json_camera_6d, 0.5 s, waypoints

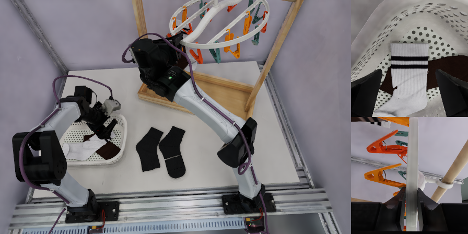R 9 -255 681, 25 -78 57, -21 -62 -75, 17. L -324 55 942, 29 28 92, 67 63 -40, 85. Camera 888, -2 -52 -85
{"right": {"position": [0.009, -0.255, 0.681], "rotation": [-0.944, -0.067, 0.323, -0.215, -0.620, -0.755], "gripper": 0.017}, "left": {"position": [-0.324, 0.055, 0.942], "rotation": [0.685, -0.729, 0.006, 0.670, 0.626, -0.399], "gripper": 0.085}}

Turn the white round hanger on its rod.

{"right": {"position": [0.013, -0.256, 0.671], "rotation": [-0.948, -0.112, 0.297, -0.173, -0.602, -0.780], "gripper": 0.015}, "left": {"position": [-0.324, 0.055, 0.942], "rotation": [0.685, -0.728, 0.007, 0.670, 0.626, -0.398], "gripper": 0.086}}
